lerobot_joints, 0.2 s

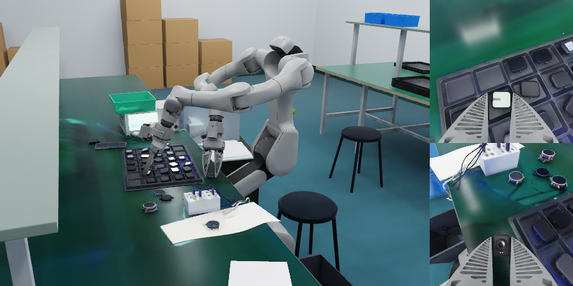R joints -31 -43 -76 -130 96 -58 -42, 374 95 18, 26 48 -84, 88 -48 0, 36. L joints 9 20 82 -69 -114 56 42, 642 -13 33, 36 -18 -92, -44 -90 0, 46. Camera 953 1751 806, -32 -88 -34, -94 34 0
{"right_j1.pos": -30.7, "right_j2.pos": -42.6, "right_j3.pos": -76.0, "right_j4.pos": -129.9, "right_j5.pos": 96.5, "right_j6.pos": -57.6, "right_j7.pos": -41.9, "right_grip.pos": 30, "left_j1.pos": 9.0, "left_j2.pos": 20.4, "left_j3.pos": 82.3, "left_j4.pos": -69.3, "left_j5.pos": -113.8, "left_j6.pos": 55.9, "left_j7.pos": 41.9, "left_grip.pos": 38}

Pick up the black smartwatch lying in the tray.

{"right_j1.pos": -30.8, "right_j2.pos": -42.7, "right_j3.pos": -76.0, "right_j4.pos": -130.1, "right_j5.pos": 96.5, "right_j6.pos": -57.5, "right_j7.pos": -42.0, "right_grip.pos": 42, "left_j1.pos": 9.0, "left_j2.pos": 20.4, "left_j3.pos": 82.3, "left_j4.pos": -69.3, "left_j5.pos": -113.8, "left_j6.pos": 55.9, "left_j7.pos": 41.9, "left_grip.pos": 22}
